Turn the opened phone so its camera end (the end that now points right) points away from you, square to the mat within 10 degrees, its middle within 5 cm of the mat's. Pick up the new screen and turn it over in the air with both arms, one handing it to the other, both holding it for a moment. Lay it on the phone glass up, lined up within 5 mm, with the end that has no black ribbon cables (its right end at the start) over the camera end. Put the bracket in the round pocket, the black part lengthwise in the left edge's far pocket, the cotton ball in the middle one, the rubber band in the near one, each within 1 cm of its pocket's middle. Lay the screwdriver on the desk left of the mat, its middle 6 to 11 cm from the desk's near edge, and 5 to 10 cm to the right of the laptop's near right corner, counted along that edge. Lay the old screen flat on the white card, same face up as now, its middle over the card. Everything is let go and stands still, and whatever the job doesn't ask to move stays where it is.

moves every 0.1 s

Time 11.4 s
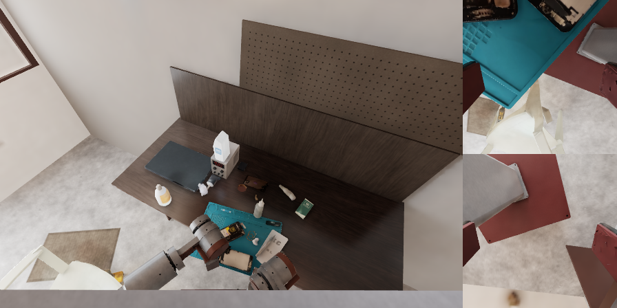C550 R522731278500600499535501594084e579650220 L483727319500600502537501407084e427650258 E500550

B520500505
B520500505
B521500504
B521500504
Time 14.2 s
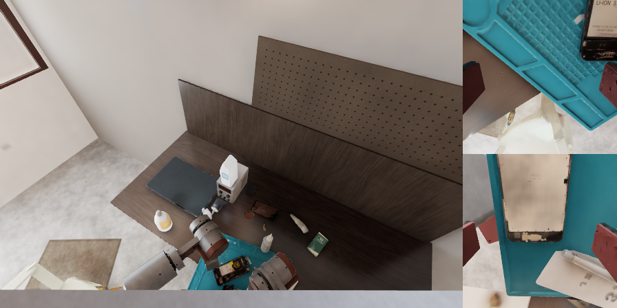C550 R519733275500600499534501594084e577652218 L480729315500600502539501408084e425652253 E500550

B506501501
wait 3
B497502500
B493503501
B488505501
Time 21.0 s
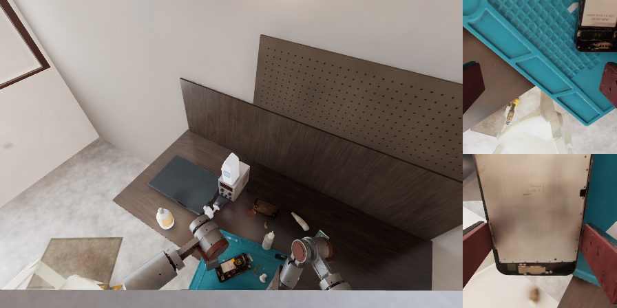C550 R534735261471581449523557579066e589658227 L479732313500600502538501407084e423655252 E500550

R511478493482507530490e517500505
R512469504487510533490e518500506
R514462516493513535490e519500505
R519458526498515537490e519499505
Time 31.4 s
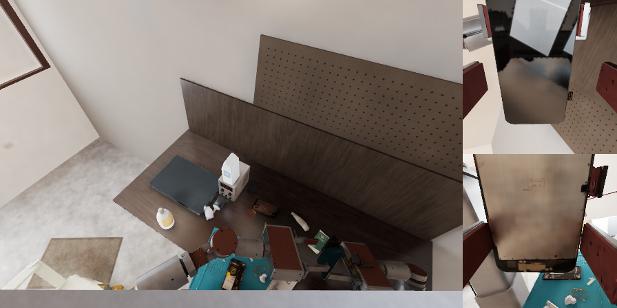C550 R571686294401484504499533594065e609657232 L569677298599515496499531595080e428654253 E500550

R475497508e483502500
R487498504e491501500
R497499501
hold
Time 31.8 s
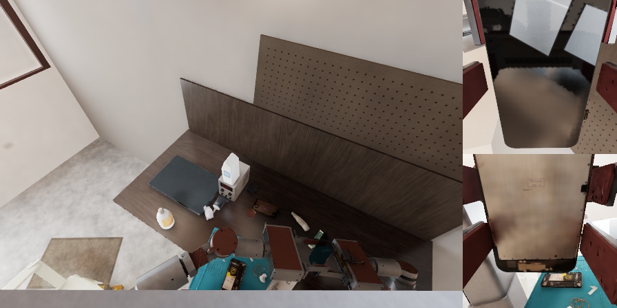C550 R566685295401484504498533594065e605657232 L569677298599515496499531595080e428654253 E500550

hold
hold
L500499500500500500475
L500500500500500500475
L500500500500500500489
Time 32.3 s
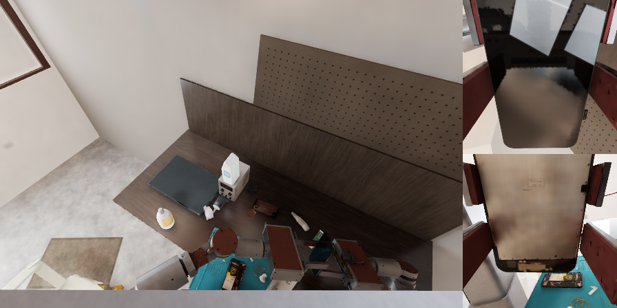C550 R566685295401484504498533594065e605657232 L569677298599515496499532595065e428654253 E500550

L500500500500500500490
L500500500500500500490
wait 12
R500500500499500500515
R500500500499500500515
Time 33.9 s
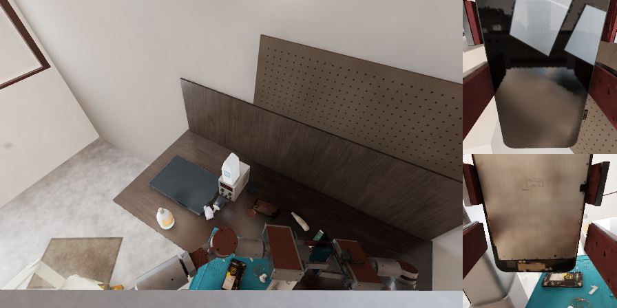C550 R566685295401484504498534594076e605657232 L569677298599515497498532595065e428654253 E500550

R500500500500500500507
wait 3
R502501499
R505501499
R509501500500501498500
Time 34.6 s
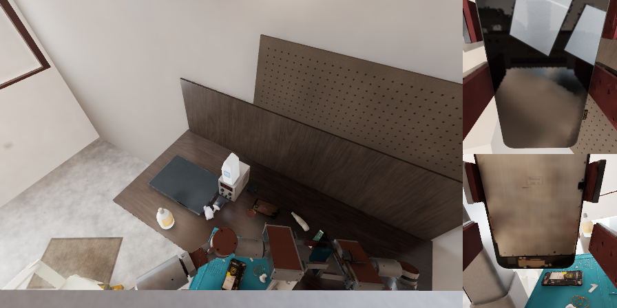C550 R567686295401484504499534594079e606657232 L569677298599515497498532595065e428654253 E500550

R511502500499501495500
R511503500496502490493
R510503500495504486493
R510503499495505484491
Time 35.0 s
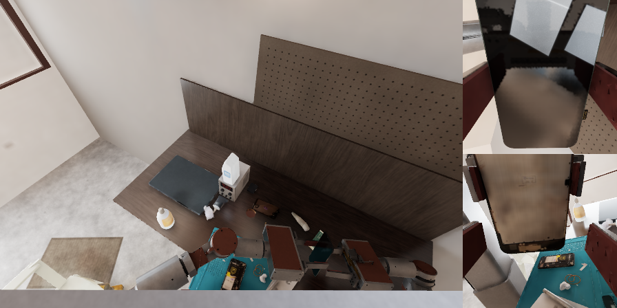C550 R572686296400501509509538592072e607657226 L569677298599515497498532595065e428654253 E500550

R509503498494504483493
R509503498494504483491
R510503499495504484493
R510504499495504484491
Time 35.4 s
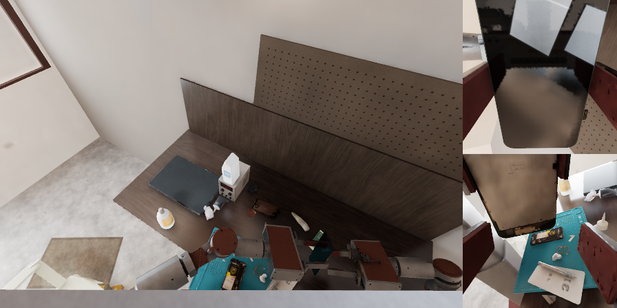C550 R575687295404523513522542588062e607656218 L569677298599515497498532595065e428654253 E500550

R509504499495505484493
R506502499497503490500
R506502499497502491493
R507502500496503488493
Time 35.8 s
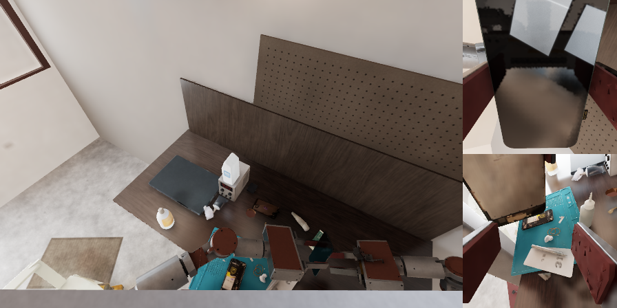C550 R579689295411544516536542583051e607655213 L569677298599515497498532595065e428654253 E500550

R506502500497502490500
R507498499496502490494
R509494499495503488495
R507489500498502491500
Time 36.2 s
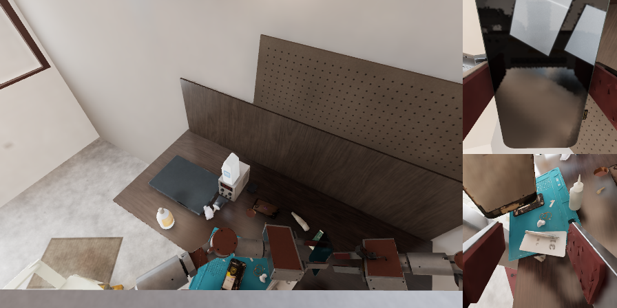C550 R582688295419557516545541579045e608654211 L569677298599515497498532595065e428654253 E500550

R505484500500501496500
R503490500
R501497500
hold
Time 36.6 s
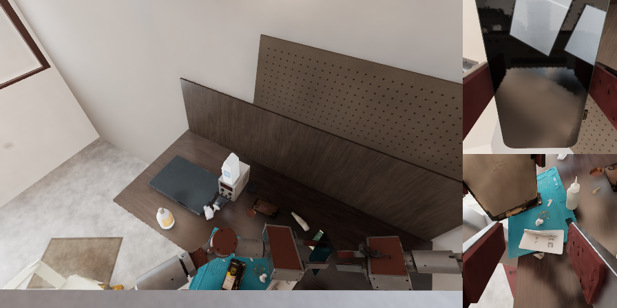C550 R583684295422560517547539579045e609654211 L569677298599515497498532595065e428654253 E500550

hold
L500502497502502501490e500500501
L499508490508505503490e500500502
L498518481515510506490e500500502
L494528474521514509490e501499502
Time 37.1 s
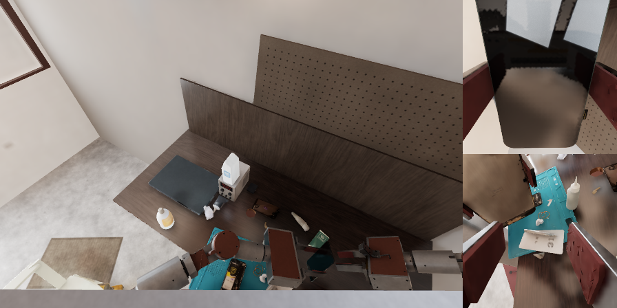C550 R583684295422560517547539579045e609654211 L569681294597520491504521598065e428654253 E500550

L489537470527519511490e501499502
L483546469531523512490e502499503
L475552471534526514490e502499504
L466557475535530516490e501499504
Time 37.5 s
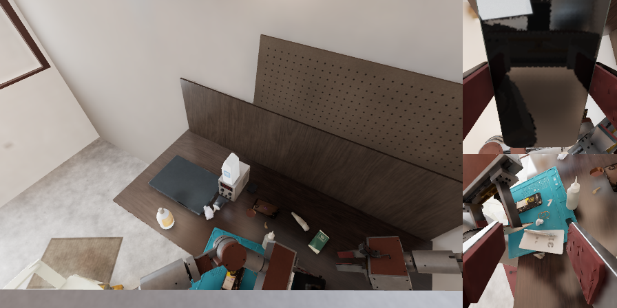C550 R583684295422560517547539579045e609654211 L562700281586546476537480591065e429653254 E500550

L457559483535533517490e502498505
L450557493535534517490e502499504
L444552503533535518490e501499504
L440545512530534520490e502498504
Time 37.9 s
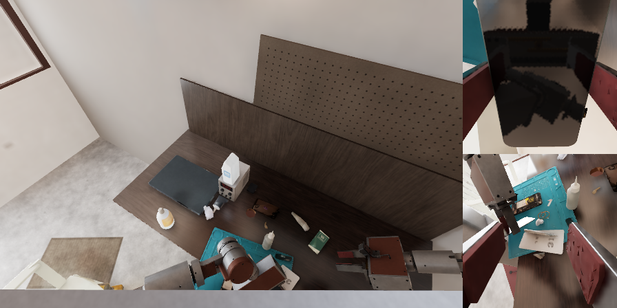C550 R583684295422560517547539579045e609654211 L537727277549583473585460534065e430653257 E500550

L439536521528533520490e502499504
L442526526524531519490e501499504
L447517529520527518490e502499504
L454509529517523517490e502499503
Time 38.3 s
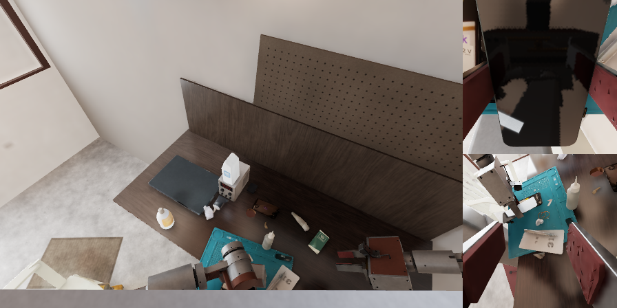C550 R583684295422560517547539579045e609654211 L514737288515598490597484482065e430652258 E500550

L463504524513518515490e502499502
L474500519509513511490e501499502
L485499511505507506490e500500501
L495500504502502502490e499500500
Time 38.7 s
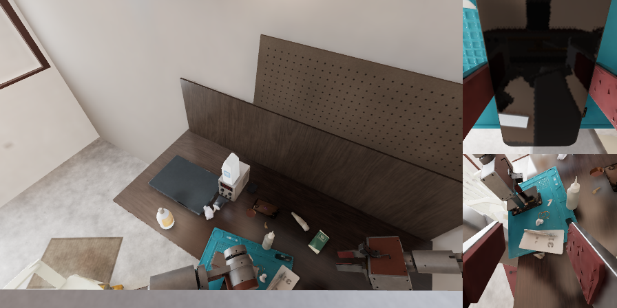C550 R583684295422560517547539579045e609654211 L504737294500600500594500465065e431652259 E500550

hold
hold
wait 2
L500507501e500500501
L500520501500499500490e502499501
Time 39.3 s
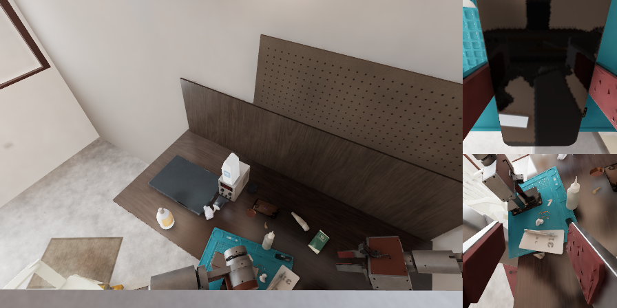C550 R583684295422560517547539579045e609654211 L503739294500600500594500465065e431652259 E500550

L499523501e503499501
L500511501e501499500
L500502501
hold
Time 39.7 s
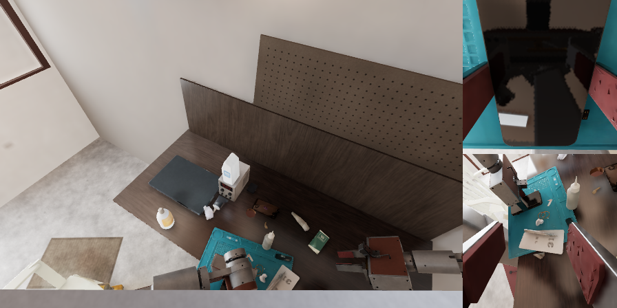C550 R583684295422560517547539579045e609654211 L503745295499600500594501465065e432651259 E500550

hold
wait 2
L500500500500500500514
L500500500500500500513
L500500500500500500506
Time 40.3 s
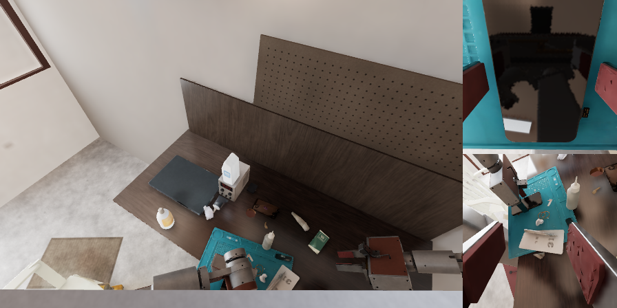C550 R583684295422560517547539579045e609654211 L503745295499600500594501465078e432651259 E500550

hold
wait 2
L500492501
L499484501
L496471505e500503487
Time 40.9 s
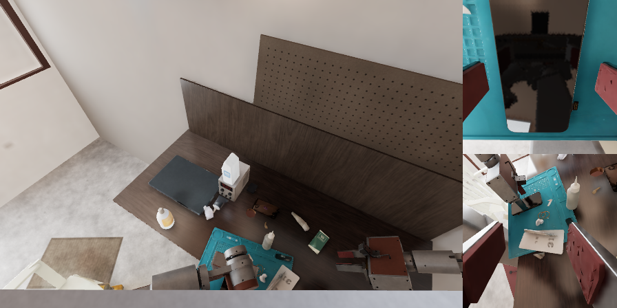C550 R583684295422560517547539579045e609654211 L503739296500600501594500465078e431651259 E500550

L493461509e500503486
L492458510
L491458511
L493468509
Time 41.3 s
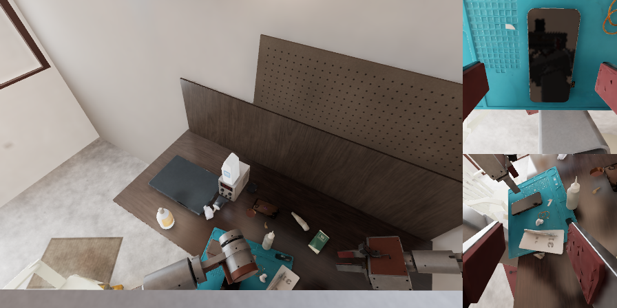C550 R583684295422560517547539579045e609654211 L501722300500600501594500466078e431652257 E500550

L496478506
L498490503
L500497501e502500496
Le502501495
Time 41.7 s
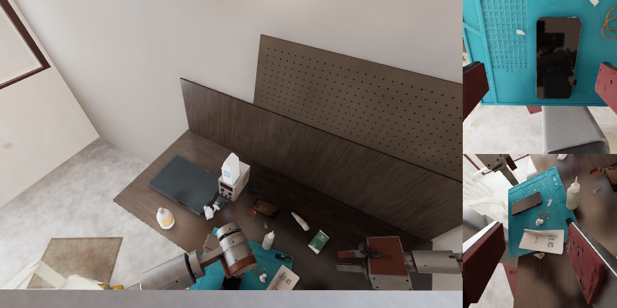C550 R583684295422560517547539579045e609654211 L499718302500600501594500466078e431652258 E500550

hold
hold
hold
L496504506e498500503
L487513522500500502500e494498515
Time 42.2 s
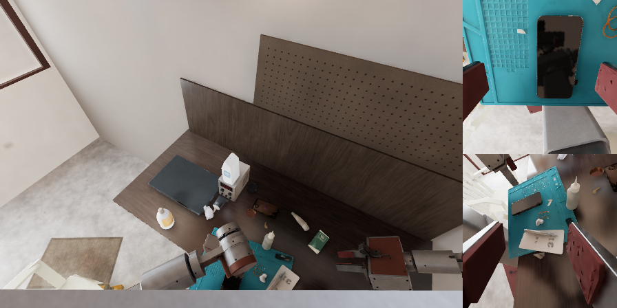C550 R583684295422560517547539579045e609654211 L498719303499600500594501466078e430651259 E500550

L475524542500500503500e489494531
L462530563500499504500e485489546
L450530578499497504500e482482555
L441524588499495503500e481476560
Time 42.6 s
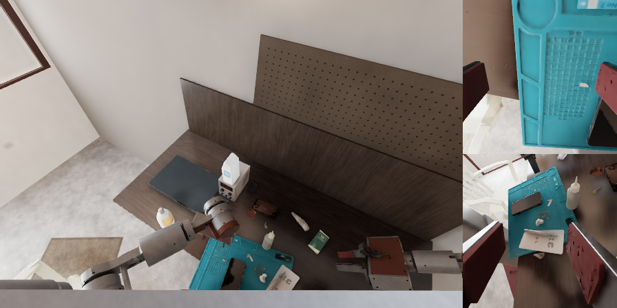C550 R583684295422560517547539579045e609654211 L484730326495600499594505467078e425647274 E500550

L436514593500492501500e479470561
L435503591501489499500e479466558
L440494583502489497500e480465551
L449488570502490496500e483467541
